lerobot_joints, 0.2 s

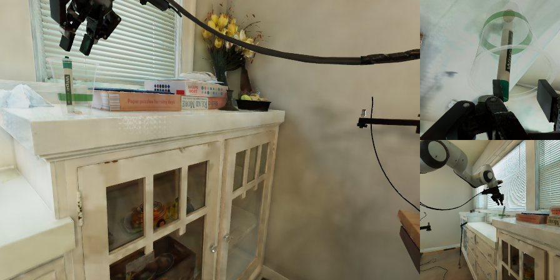R joints 13 39 3 -61 -11 131 16, 845 208 141, 50 5 -86, -9 100 0, 39. Camera 396 509 63, 42 -89 -20, -90 -44 6
{"j1.pos": 13.3, "j2.pos": 39.5, "j3.pos": 3.0, "j4.pos": -61.3, "j5.pos": -10.9, "j6.pos": 130.8, "j7.pos": 15.9, "grip.pos": 44}

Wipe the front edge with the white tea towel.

{"j1.pos": 11.8, "j2.pos": 38.9, "j3.pos": 2.9, "j4.pos": -61.8, "j5.pos": -10.3, "j6.pos": 130.9, "j7.pos": 14.8, "grip.pos": 43}
